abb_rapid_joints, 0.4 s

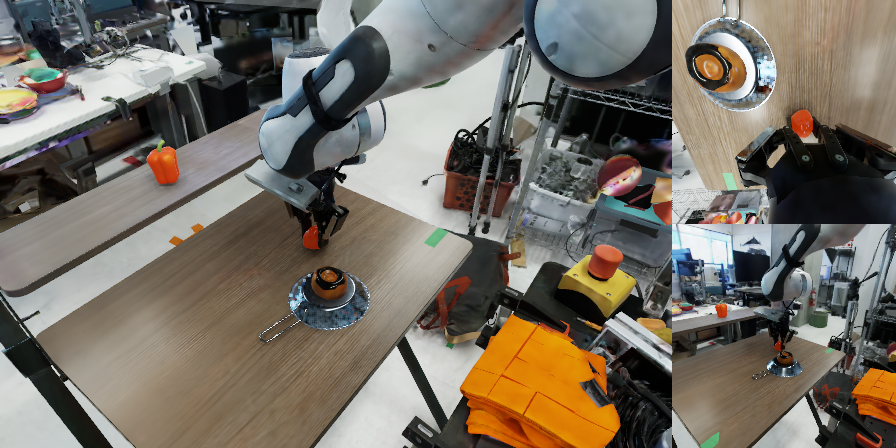R joints 1 59 -10 -80 12 138 77, 712 -85 20, 0 1 -100, 100 0 0, 38. Camera 254 406 586, 50 -60 -62, -77 -64 0
MoveAbsJ [0.7,59.2,-9.7,-79.6,12.3,138.0,76.8], vmax, fine, tool0;
g_MoveTo 38.5;

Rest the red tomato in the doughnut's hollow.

MoveAbsJ [3.0,49.4,-11.1,-88.0,11.5,136.2,77.7], vmax, fine, tool0;
g_MoveTo 0.2;
